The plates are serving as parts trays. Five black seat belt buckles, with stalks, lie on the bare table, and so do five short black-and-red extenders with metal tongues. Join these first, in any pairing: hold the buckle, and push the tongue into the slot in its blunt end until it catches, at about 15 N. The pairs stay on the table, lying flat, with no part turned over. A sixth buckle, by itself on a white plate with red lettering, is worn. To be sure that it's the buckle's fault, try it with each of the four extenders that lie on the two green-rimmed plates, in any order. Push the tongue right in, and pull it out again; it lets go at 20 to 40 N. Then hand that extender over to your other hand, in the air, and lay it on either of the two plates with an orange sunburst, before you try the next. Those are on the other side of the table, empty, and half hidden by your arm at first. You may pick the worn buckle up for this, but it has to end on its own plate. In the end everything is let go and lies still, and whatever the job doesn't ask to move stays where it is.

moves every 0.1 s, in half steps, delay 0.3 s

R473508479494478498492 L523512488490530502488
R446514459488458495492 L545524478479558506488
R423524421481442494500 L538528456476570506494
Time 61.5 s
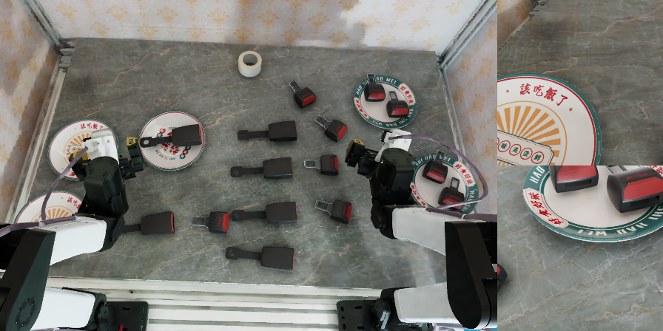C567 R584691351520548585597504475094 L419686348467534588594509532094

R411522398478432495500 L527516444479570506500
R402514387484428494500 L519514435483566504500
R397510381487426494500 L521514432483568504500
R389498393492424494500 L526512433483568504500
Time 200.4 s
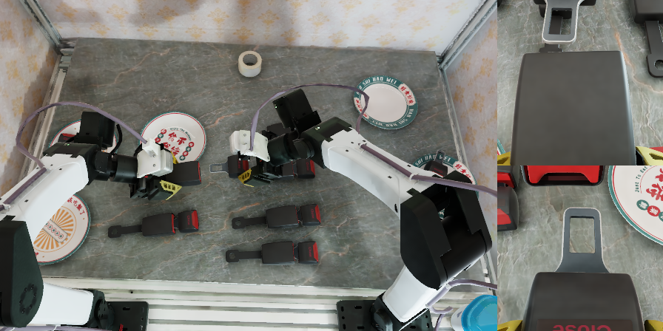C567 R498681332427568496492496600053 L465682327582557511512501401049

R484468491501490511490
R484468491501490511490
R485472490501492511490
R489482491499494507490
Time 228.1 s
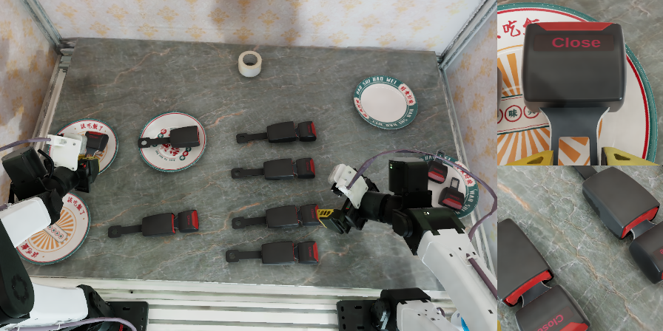C567 R549682315439568541555499584075 L406698345514564576598501481021

R635498486504566498500 L495524493
R647500494504570498500 L495522493
R653498499507574498500 L495524493
R658494503508574497500 L497524492
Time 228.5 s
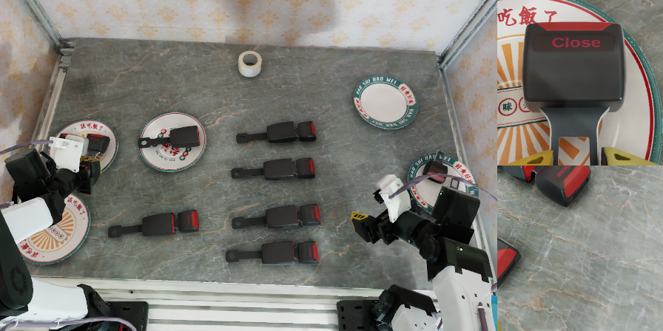C567 R572683312461567563583497555075 L406700345514564575598501482021

R658492509508572497500 L497520492
R666492512507574495500 L497512495
R660488513506570492500 L496502499
R659478514509566487500
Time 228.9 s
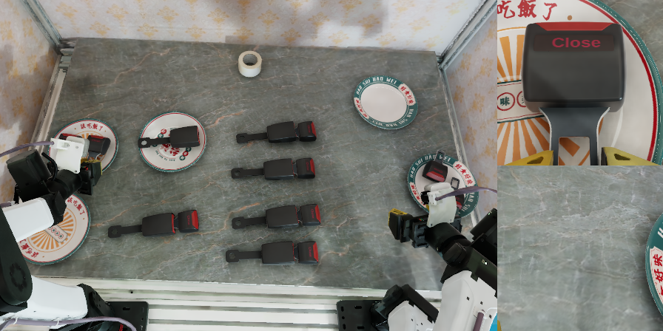C567 R596683310489567574599498516075 L406702344513565575598500482021

R641476520509554484500
R628470525511544481500
R593480527509528484500
R563492525505516488500
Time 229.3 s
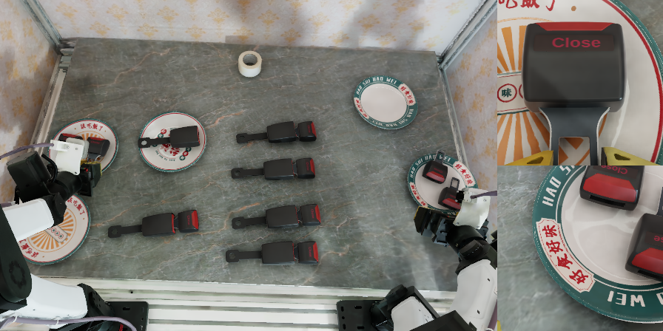C567 R615689309509571570598505482075 L405703344513565575599500483021

R546484520505510488500
R540476518505506485500
R538466517507506482500
R535466517507504482500
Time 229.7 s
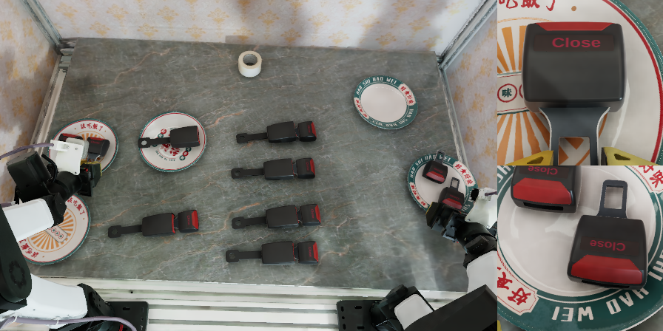C567 R623693310517572567595506470075 L405703344513565575599500483021

R534466516507504482500
R534468516507504482500
R530470515507502485500
R521478513506502490500
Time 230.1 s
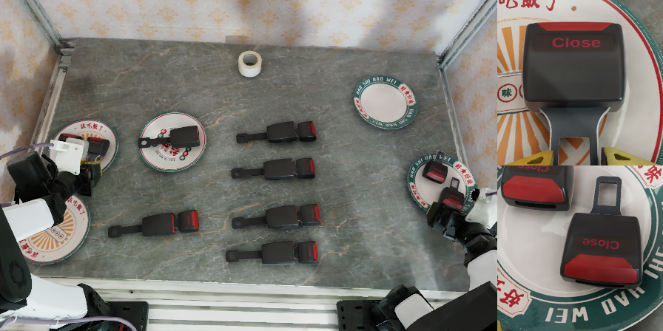C567 R624693310518572567595506468075 L405703344513565575599500483021

R510486506502500494500
R503496503
hold
R496502499
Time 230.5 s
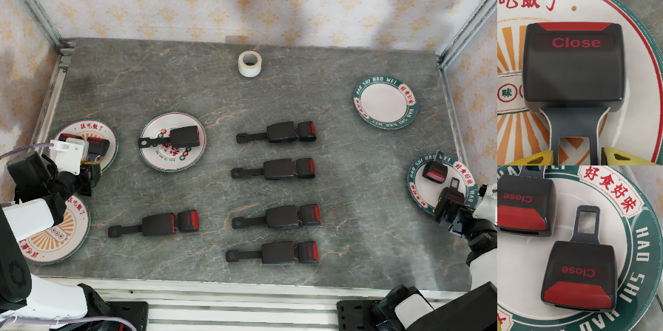C567 R628690312524569569594501467075 L405703344513565575599500483021

R496504499
R497504497
R497504497
R497504497
R497502497
R497502497
R498502499
R497504497 L500502500500502500520
R498502499 L500502500500502500520
R498502499 L502502501500502500517
R498502499
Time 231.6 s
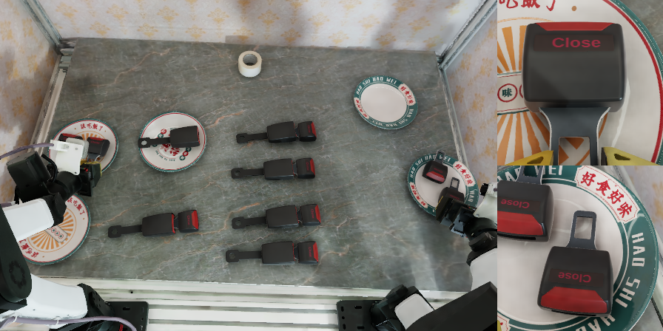C567 R628689312524568569594500467075 L405703344513565575599500483022

R498502499
R498502499
L519482487493510496500
L535462472487520491500
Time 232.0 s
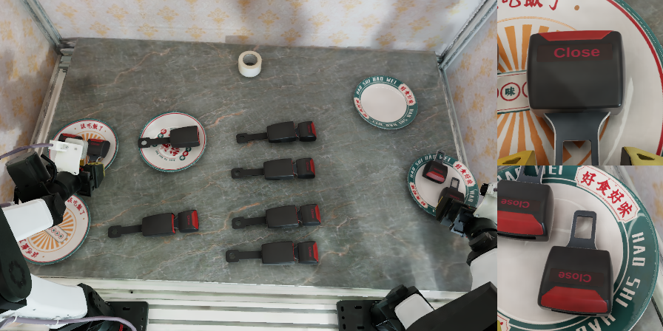C567 R628689312524569569594500467075 L405703344512565575599500484039

L556418469497536497500
L570378476513550503500
L589400476519564503540
L610442470511572499540
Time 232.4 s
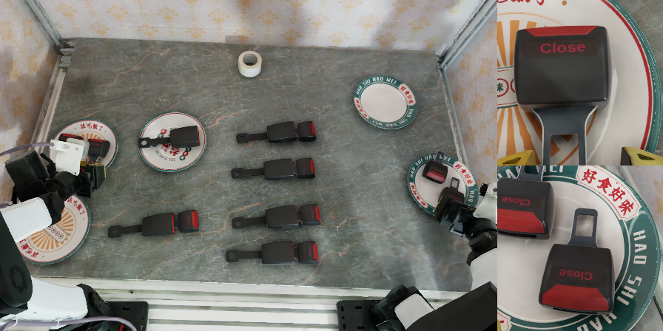C567 R628689312524569568594500467075 L407702342517568572598498479039

L622484468502580494524
L628490473500584494505
L618484491502586494500
L612484498504586493500
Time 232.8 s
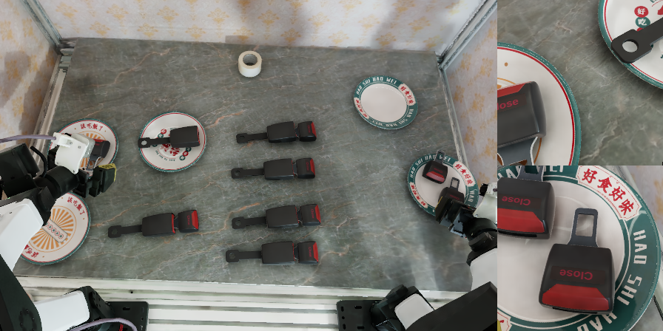C567 R628689312524569568594500467075 L417689339535563569589502454079

L605486503499584492500
L601486505496584489500
L589482531496578489500
L578478551498572487500
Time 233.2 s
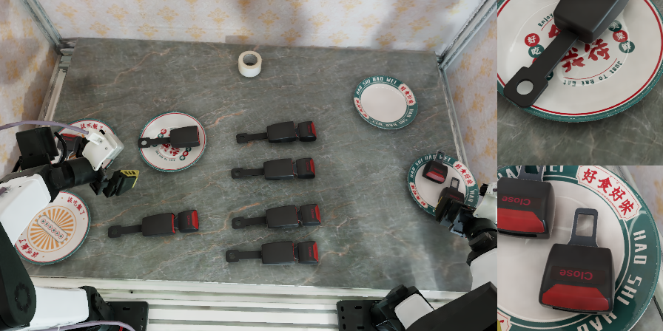C567 R628689312524569568594500467075 L434689341561562549563500422082

L562482572504558493500
L555486581508546494500
L550504537498530493500
L547520498487522491500
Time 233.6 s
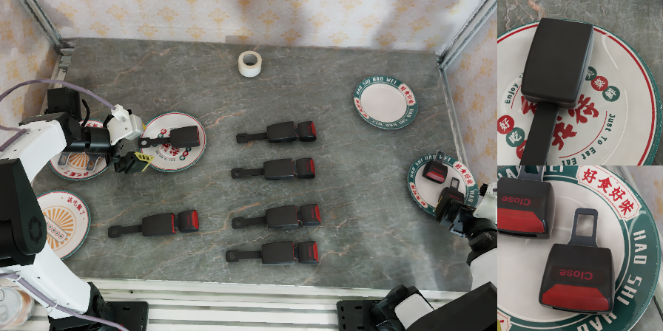C567 R628689312524569568594500467075 L445689354575561525529503404082

L536516467481514492500
L526504472484508491500
L520488480490506494500
L517484483492504494500
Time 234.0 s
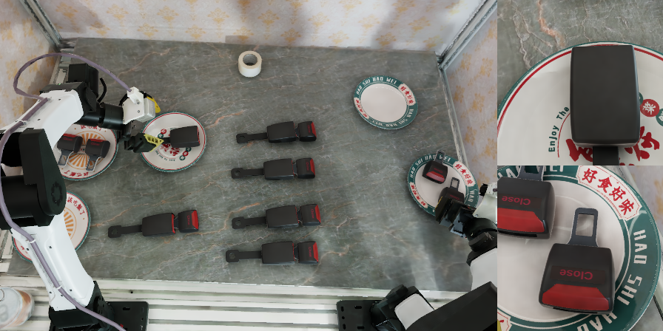C567 R628689312524569568594500467075 L450692364578560516515507401082

L517484483492504494500
L517484483492504494500
L516486485492504494500
L512488489494504495500
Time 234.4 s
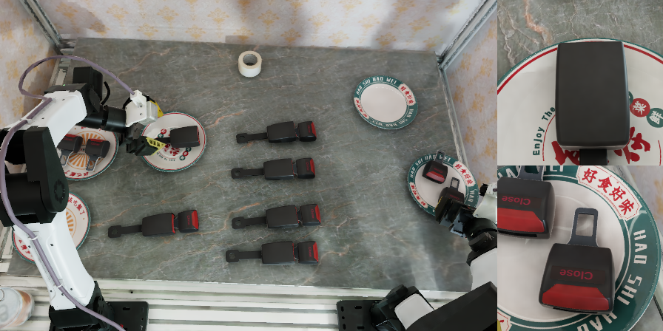C567 R628689312524569568594500467075 L451693363579560513514504401082

L507490495
L501496498
hold
L498504499
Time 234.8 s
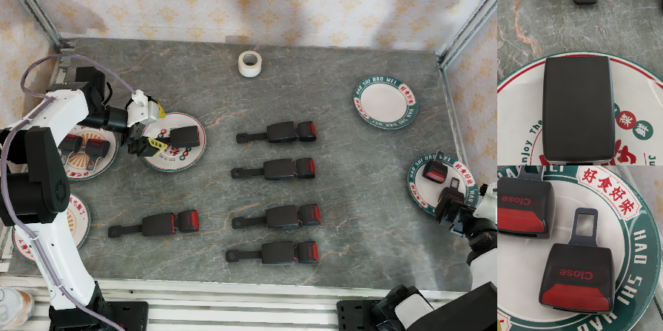C567 R628689312524569568594500467075 L453691362581558510512501401082

L497504500
L499504502
L499504502
L499504502
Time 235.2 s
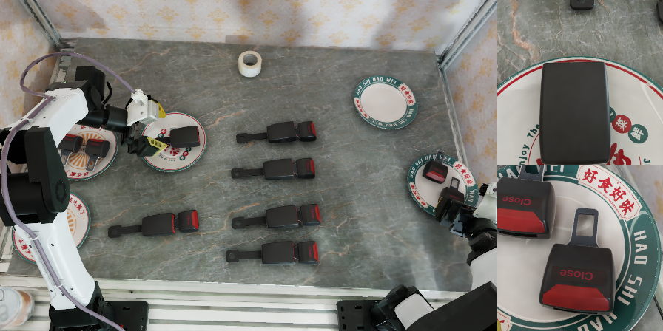C567 R628689312524569569594500467075 L453691361581558509511500401082

L499504502
L499504502
L499504502
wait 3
R512502502500514500500 L501504508504498501500
R526504504498528499500 L504508514506496500500
R519512508497528500500 L507516511
R512518513496526499500 L510524503500498500500
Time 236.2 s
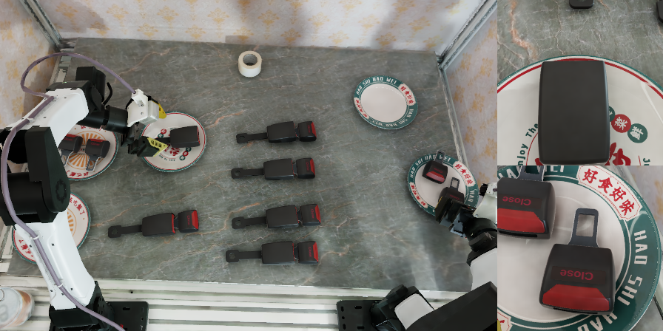C567 R628689312524569568594500467075 L453691361581558509511500401082

R517502520504520493500 L512526505500496500500
R526486525510518485500 L511524512502494501500
R529506525508516488500 L518538507
R525534524504512493500 L527552502497496500500
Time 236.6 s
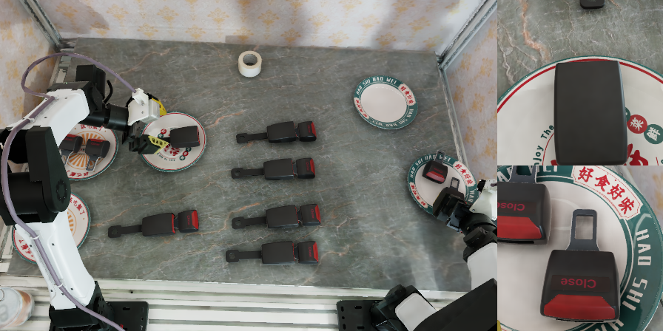C567 R628691315527571566592501461075 L453692364581558512512505401082

R517556517497510500500 L531562492492498501500
R512556510497508500500 L530562489492498501500
R506546502497508500500 L522548487492498501500
R501540498496506499500 L514538486493498502500
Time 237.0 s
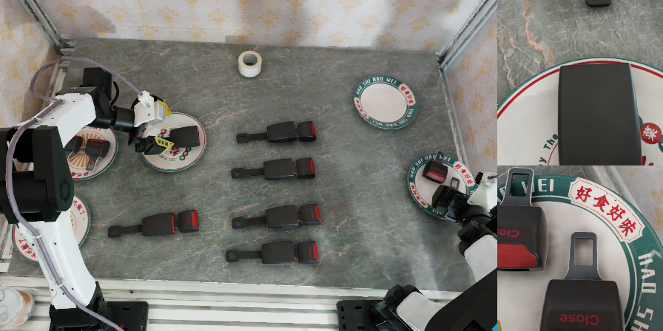C567 R630694320529569566591500459075 L456696365581557513512506401082

R498528493496508499500 L508526491493498502500
R498520490497508497500 L505522491495498503500
R500514487498508499500 L502518491495498503500
R500514487498508499500 L501516493496496502500
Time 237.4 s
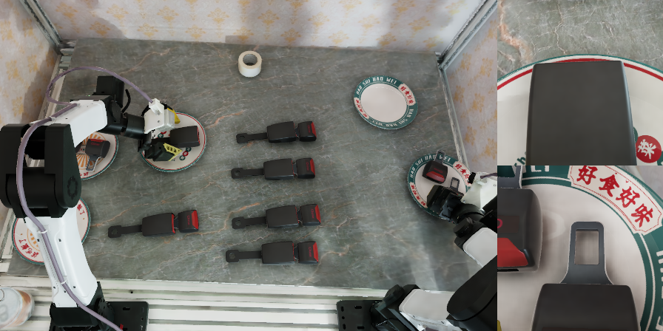C567 R630700322527571565592501460075 L460701363581557511511503401082

R499516486497508500500 L501516493496496502500
R499516486497508500500 L501516493496496502500
R500514487497508500500 L501512493
R501508493 L500506497
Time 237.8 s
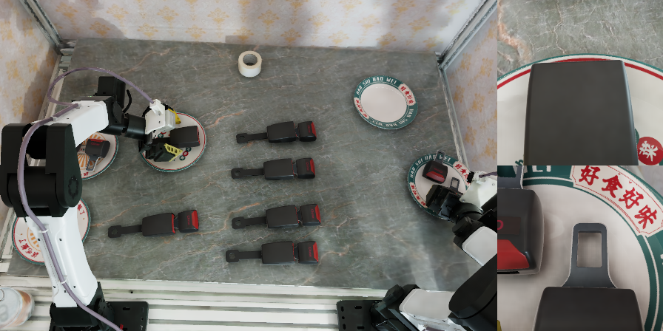C567 R630700322528571565592501460075 L460702363581557511511503401082

R501506496
R498504496
R498504496
R498506496
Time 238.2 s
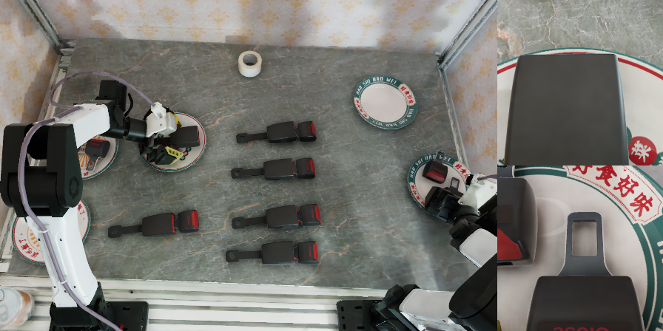C567 R630701321529571564590501457075 L461704362581557510512500401082

R498504496
R498504496
R498504496
R498504496
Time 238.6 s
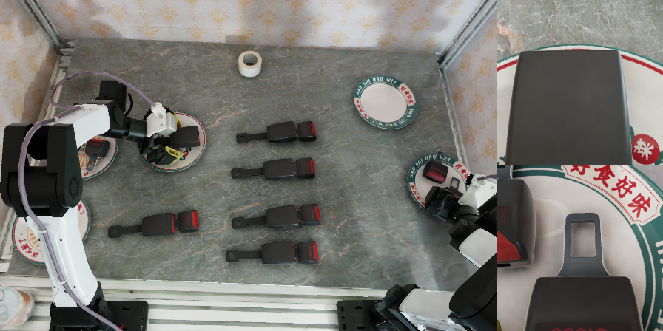C567 R630701321530571564590501457075 L460704362581558510512501401082

R497504497
R498504496
R497504497497500500460 L500496500500502500460
R497504497497500500460 L500498500500502500460
R498502499499498502460 L500498500500502500460
R497500500502498501460 L500496500500500500460
R496500502500498500460 L500496500500500500460
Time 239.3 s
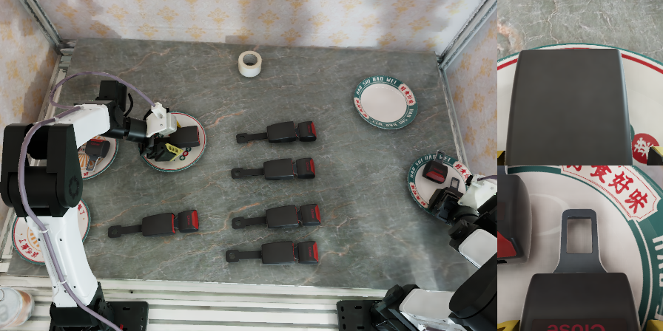C567 R630702320531572563590500456054 L460704362581558511513501401056

R497500500500498500460 L500496500500500500460
R478488489492492509490 L501466496501502498490
R457474479484486518490 L502434488501504498490
R438434484490470515490 L497412461506504500490
